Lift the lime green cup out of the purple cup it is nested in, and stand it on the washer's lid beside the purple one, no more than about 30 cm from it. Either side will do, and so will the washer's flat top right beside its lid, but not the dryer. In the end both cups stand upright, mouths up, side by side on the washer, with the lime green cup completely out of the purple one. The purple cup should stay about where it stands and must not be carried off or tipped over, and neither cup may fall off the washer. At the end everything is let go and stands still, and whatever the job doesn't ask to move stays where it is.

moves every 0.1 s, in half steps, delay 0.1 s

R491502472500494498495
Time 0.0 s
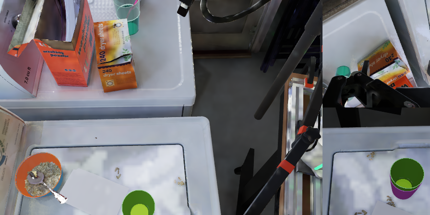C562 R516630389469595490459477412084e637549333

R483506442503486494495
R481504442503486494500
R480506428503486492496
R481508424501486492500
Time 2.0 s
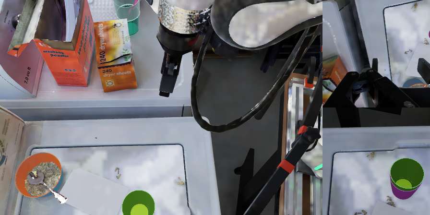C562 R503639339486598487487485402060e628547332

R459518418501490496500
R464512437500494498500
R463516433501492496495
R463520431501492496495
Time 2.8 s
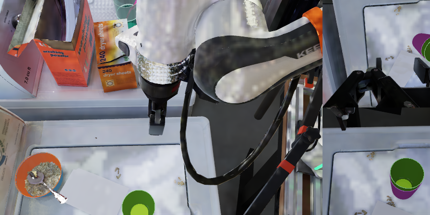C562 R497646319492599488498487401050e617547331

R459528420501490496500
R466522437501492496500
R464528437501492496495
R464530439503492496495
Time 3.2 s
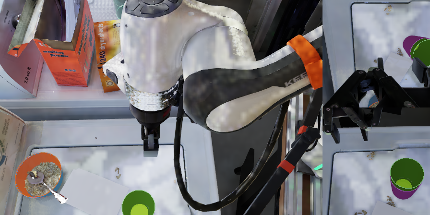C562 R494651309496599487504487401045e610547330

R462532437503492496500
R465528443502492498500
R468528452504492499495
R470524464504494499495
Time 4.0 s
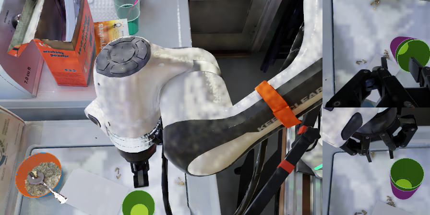C562 R489660296501599488512488402035e598550328

R481510483504498501500
R481508483504496501500
R481508483
R482504485
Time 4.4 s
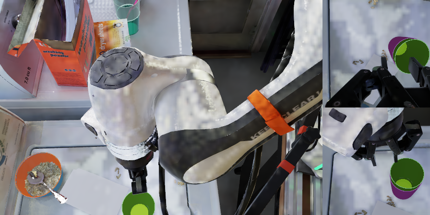C562 R489662294502599488515488402035e595550328

R483500491
R485498495
R487496496
R487496496
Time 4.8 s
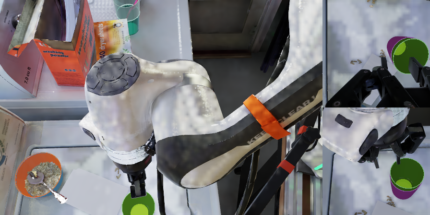C562 R488663293503599488515488402035e594551327

R487496496
R489496496
R492498497
R496500499
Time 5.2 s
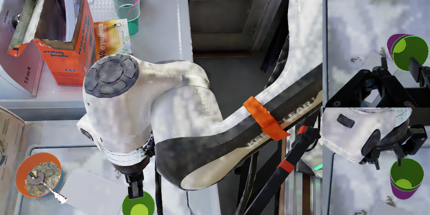C562 R487662292502599489515489402035e593551327

hold
hold
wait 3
R500522498
R499540494
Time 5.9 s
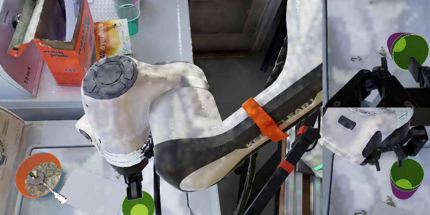C562 R486663292502599489515489402035e592551327

R501552492
R503556492
R507550495
R509540497
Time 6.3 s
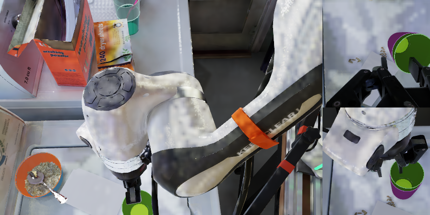C562 R485669291502599489515489402035e589552327

R509530497
R508518499
R508514499
R510516500
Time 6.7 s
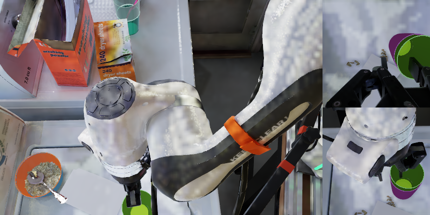C562 R485673291502599489515489402035e587553327

R511520498
R511520498500500500492
R511518498500500500492
R510512500500500500466
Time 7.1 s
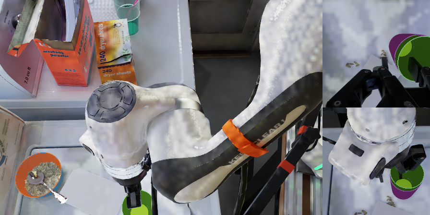C562 R485676290502599489515489402027e586554326

R510508502500500500473
R510504502500500500475
R510504502500500500485
R510502502500500500495
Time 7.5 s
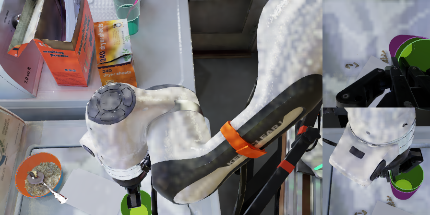C562 R485676290502599489515489402004e585554326

R510502502
R510502502
R510502502
R510502502
R510502502
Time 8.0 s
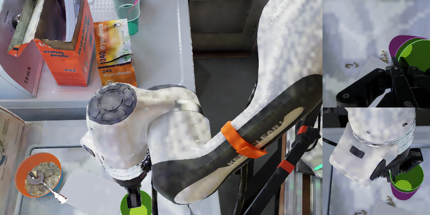C562 R485676290502599489515489402004e585554326

R510502502
R508502501
R506502501
hold
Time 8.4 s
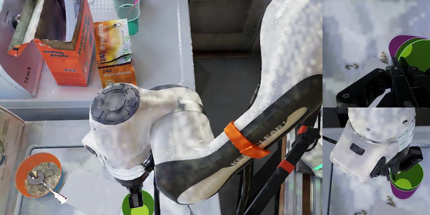C562 R486676290501599489515489402004e586554326

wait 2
R498494500
R494486501
R494464501
R494442501
R494406499
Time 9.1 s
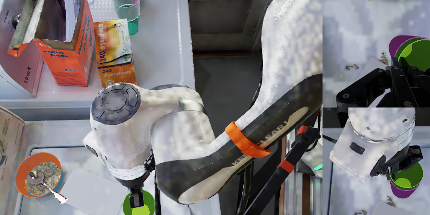C562 R487676291502599489515489402004e587553326

R490374498
R489362496
R489362496
R490400496
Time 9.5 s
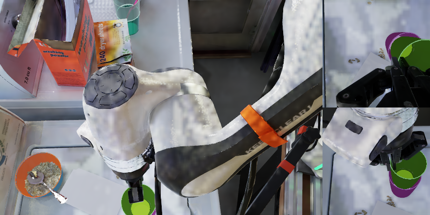C562 R487663291502599490515490402004e592551327

R490436498
R490466498
R489482496
R489484496
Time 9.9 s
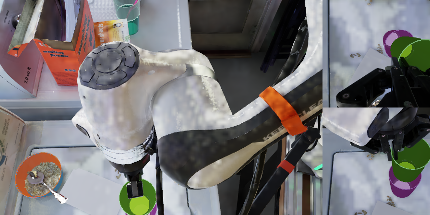C562 R487654291501599490515490402004e596550327

R487484496
R487484496
R489488496
R490494496
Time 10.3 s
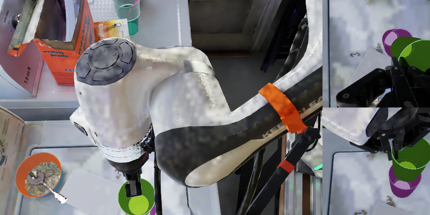C562 R487653291502599489515489402004e596550327

R494500497
R498504500
hold
hold
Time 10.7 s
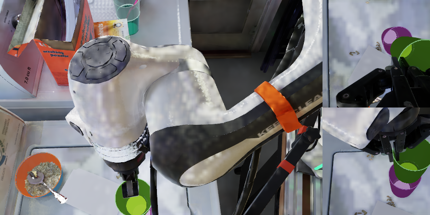C562 R486652290502599489515489402004e595550327

hold
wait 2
R505498531
R510498561
R512498573
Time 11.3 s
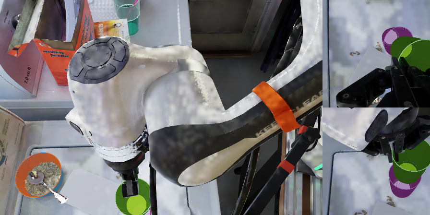C562 R485653293502599489514489402004e595550328

R521502589
R529506592
R534510597
R530508572
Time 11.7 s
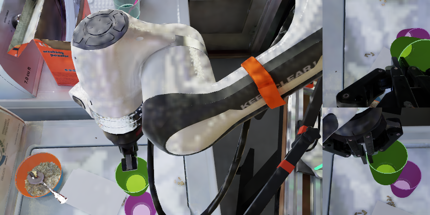C562 R485653304503599489513489401004e596550329

R530526562
R527544555499494504496
R524562559499494504496
R520580550501496506496
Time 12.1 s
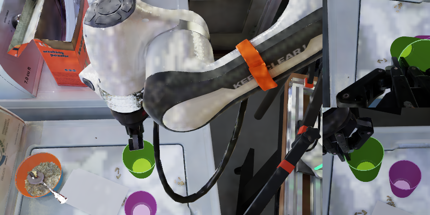C562 R488657314504599489513489401004e598549331

R514586537501496506496
R508584522499496506496
R506574513499496504496
R503554509499496504496
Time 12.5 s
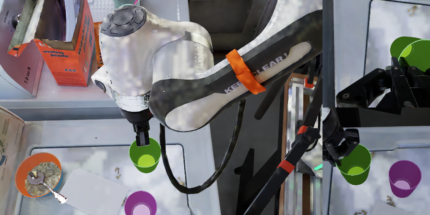C562 R490668320503599489513489401004e596550332

R501544508499496504496
R499536506499496506496
R499534506499496506496
R501532506499496506496
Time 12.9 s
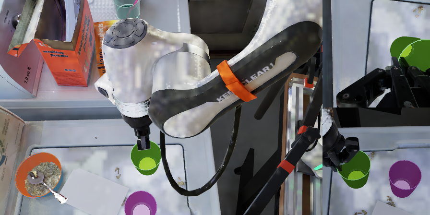C562 R490674320504599489513489401004e592551332

R501530506499494504496
R501528506499494504496
R501526506499496504496
R501526506501496506496
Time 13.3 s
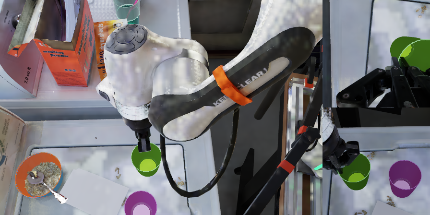C562 R490677320504599489513489401004e591552332

R501520504501496506496
R501516504499496506496
R501510504499496504496
R501508504499496504496
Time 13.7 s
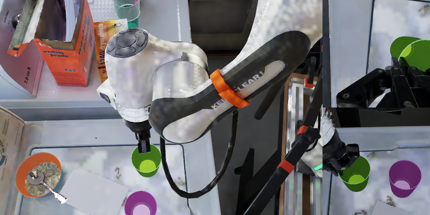C562 R490680320503599489513489401004e590552332

R501506504499496504496
R501506504499496504496
R501506504
R504504503
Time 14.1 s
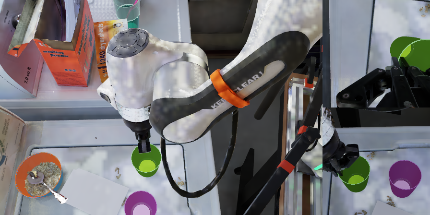C562 R490680321503599489514489402004e590552332

hold
hold
hold
R500496498
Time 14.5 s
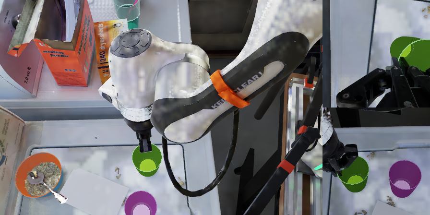C562 R490681321502599489515489402004e590552332

R500496498
R500496498
R500496498
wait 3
R502500500500500500524
R502500500500500500524
R502502500500500500523
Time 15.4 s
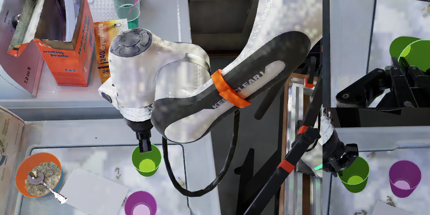C562 R490680321502599489515489402009e590552332

R502502500500500500514
hold
hold
hold
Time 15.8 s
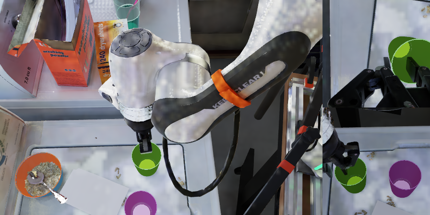C562 R490680321502599489515489402028e590552332

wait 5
R500474502
R499450504
R501418508500500500512
R502392511500500498512
R502388511501500496540
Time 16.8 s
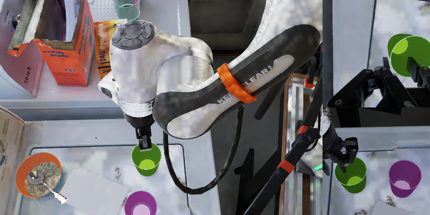C562 R490675321500599489515489402035e594551332

R502394513501500496540
R500430510501500496540
R501464508501500494534
R501488506501500494524
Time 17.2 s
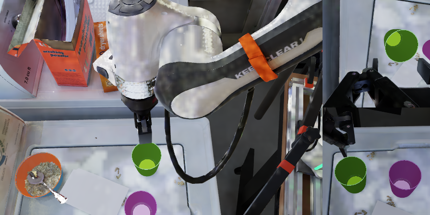C562 R490660322499599489515489402064e601549332

R501500506501500492515
R499502506501500494506
R499500506501500494500
R495500505
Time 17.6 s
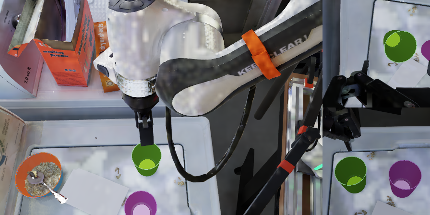C562 R491659322500599488515489402084e602548332

R493500505
R493502505
R495504503
R498502502
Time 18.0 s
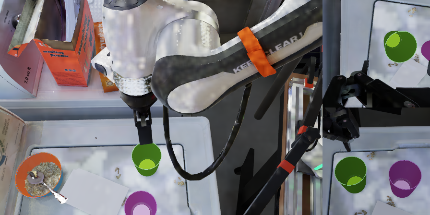C562 R490659323501599488515488402084e601549332

hold
hold
hold
hold
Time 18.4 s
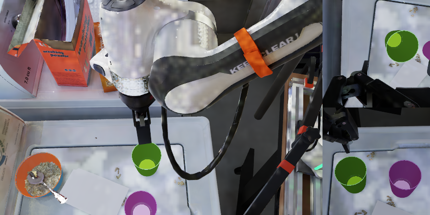C562 R490659323502599489515489402084e600549332

hold
hold
hold
hold
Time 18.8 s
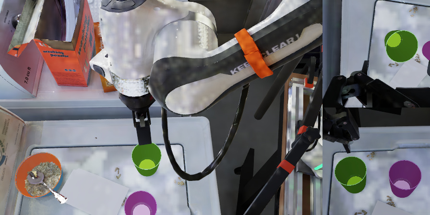C562 R490659323502599489515489402084e600549332

hold
hold
hold
hold
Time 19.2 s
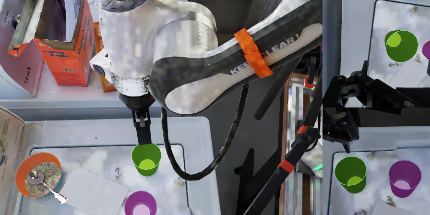C562 R490659323502599489515489402084e600549332

hold
hold
hold
hold
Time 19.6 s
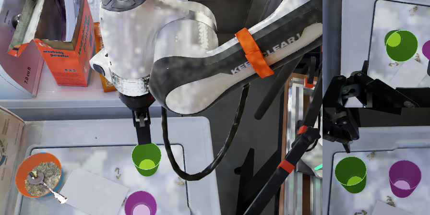C562 R489659323501599489515489402084e600549332

hold
hold
